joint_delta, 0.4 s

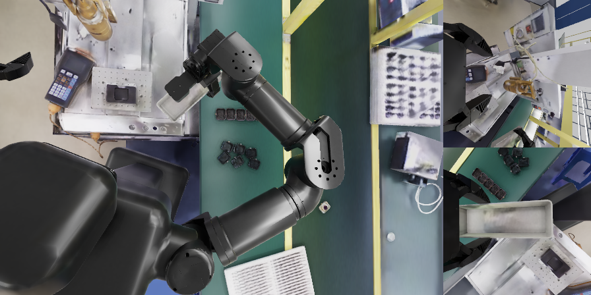R joints 83 -135 -79 -109 2 0 82, 422 -126 122, 0 -1 -100, 45 89 -1, 82. L joints 19 33 70 -154 117 89 33, 313 319 232, 82 -20 -54, -24 -97 1, 94. Camera 193 -141 850, 7 -17 -98, 33 -93 18

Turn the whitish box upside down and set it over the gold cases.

R486591493385478678517478 L555429470392046417009500
